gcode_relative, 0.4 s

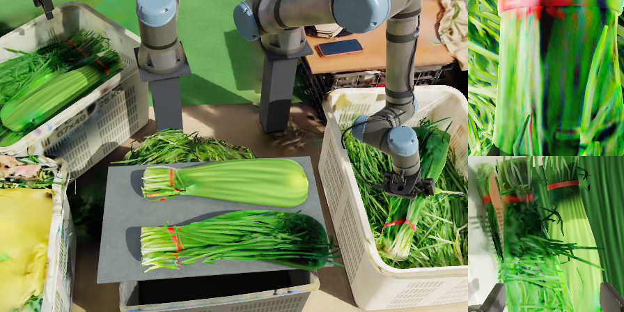R -254 -554 487, 0 1 -100, 92 39 0, 87. L 577 454 212, 5 34 -94, -64 -71 -29, 88. Camera 1280 -354 1481, -61 19 -77, 27 96 3

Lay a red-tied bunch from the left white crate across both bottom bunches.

T1 G91 G1 X0.0 Y0.0 Z0.0 A0.0 B0.0 C0.0 S87.2
T2 G91 G1 X-1.1 Y-2.6 Z6.0 A-0.1 B-0.2 C0.0 S30.3
